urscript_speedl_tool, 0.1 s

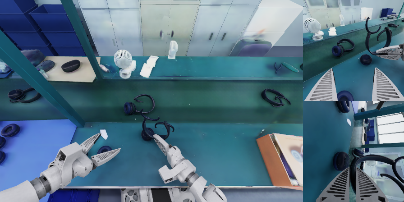R 27 655 226, -55 31 78, -12 -95 29, 15. L -198 568 173, 47 58 67, 82 -1 -57, 114. Base. Camera 744, 0 81 59, 100 0 0

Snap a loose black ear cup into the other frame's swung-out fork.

speedl(in_tool([0.000, 0.000, 0.000, 0.00, 0.00, 0.00]), a=5) # right
rq_move(255) # right
speedl(in_tool([-0.127, -0.037, -0.030, 0.10, -0.25, -0.09]), a=5) # left
rq_move(8) # left
set_base([0.000, 0.000, 0.00])
